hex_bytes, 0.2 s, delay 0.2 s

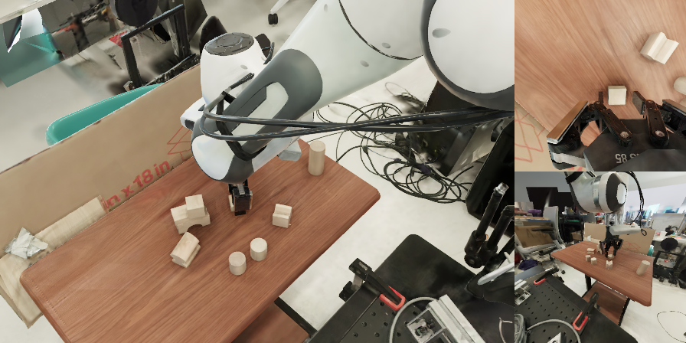R -39 716 560, 0 100 -1, 21 -1 -98, 54. Camera 736, 0 75 66, 100 0 0

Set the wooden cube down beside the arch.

7F27FF75480080080055F
